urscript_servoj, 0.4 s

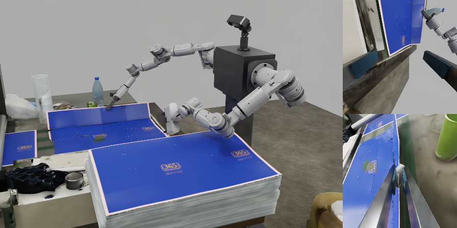R joints -18 44 -35 -15 10 -48 120, 600 -736 112, 71 23 -66, 0 -94 -33, 9. L joints -139 -101 -20 72 115 43 -59, 368 -200 167, 2 -86 -51, -7 -51 86, 94. Camera 985 1615 924, -32 -88 -34, -94 34 0
servoj([-0.3209, 0.7681, -0.6192, -0.2590, 0.1790, -0.8457, 2.0976]) # right
rq_move(230) # right
servoj([-2.4305, -1.7599, -0.3470, 1.2510, 2.0007, 0.7483, -1.0310]) # left
rq_move(0) # left

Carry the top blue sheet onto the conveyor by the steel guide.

servoj([-0.3396, 0.7866, -0.6093, -0.2069, 0.1780, -0.8751, 2.1017]) # right
rq_move(255) # right
servoj([-2.4544, -1.7503, -0.3239, 1.2585, 1.9837, 0.7345, -1.0495]) # left
rq_move(3) # left
